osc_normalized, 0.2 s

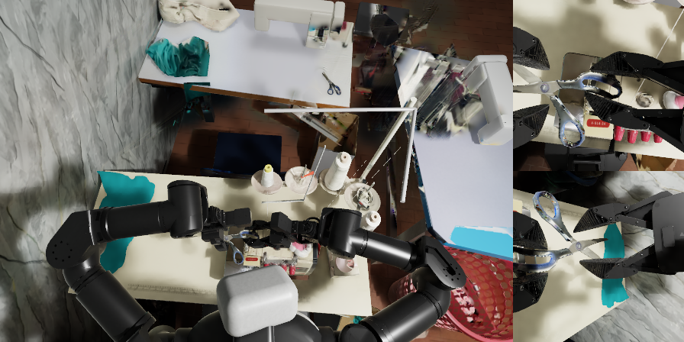R 332 28 285, 14 81 -57, 99 -17 -1, 31. L 320 96 297, 2 -20 -98, -100 -7 0, 45. Camera 64 -10 1327, 44 0 -90, -1 -100 -1

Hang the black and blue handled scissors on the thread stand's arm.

[0.000, 0.000, 0.000, 0.000, 0.000, 0.000, 1.00, -0.002, 0.002, -0.011, 0.000, 0.000, 0.000, 0.22]
